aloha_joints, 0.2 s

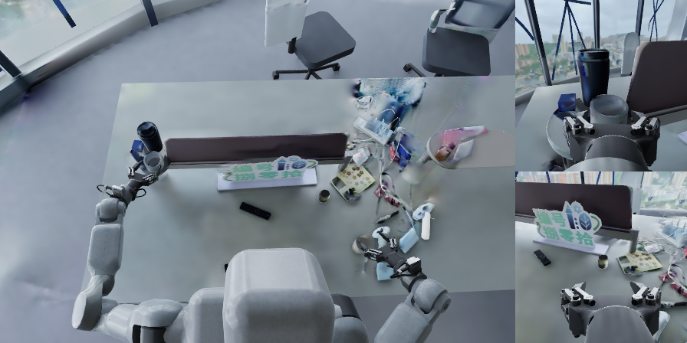R joints 83 -74 -85 115 4 -29 -78, 290 -462 217, 75 29 -59, 36 -93 0, 89. L joints 47 -40 -19 -72 -40 11 26, 650 427 194, 89 -30 -34, -32 -95 1, 88. Camera 17 -2 1394, 44 -3 -90, -4 -100 1
[0.825, -0.690, -0.330, -1.257, -0.700, 0.191, 0.446, 0.99, 1.443, -1.291, -1.483, 2.008, 0.069, -0.503, -1.370, 1.00]

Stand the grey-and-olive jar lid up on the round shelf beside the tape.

[0.938, -0.630, -0.401, -1.344, -0.746, 0.195, 0.435, 0.99, 1.443, -1.291, -1.483, 2.008, 0.069, -0.503, -1.370, 1.00]
